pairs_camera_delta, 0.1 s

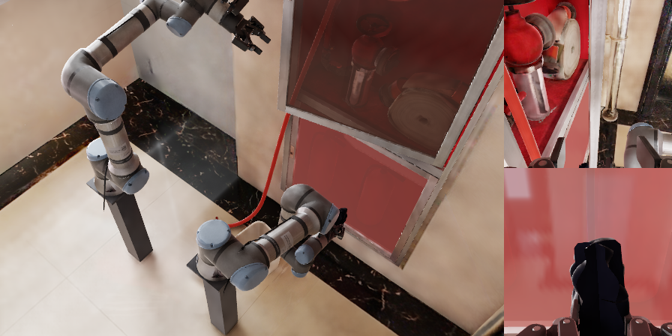R 409 247 2261, 62 -41 67, 77 51 -39, 36. L 42 -422 1672, 79 60 13, -45 71 -55, 66. Camera 2253, 0 -61 -79

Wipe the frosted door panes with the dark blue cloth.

R: position x=+20 y=+10 z=-11 rotation rx=+0.1 ry=+0.2 rz=-0.2 grip=-36 | L: rotation rx=+0.0 ry=+0.1 rz=+0.0 grip=-1
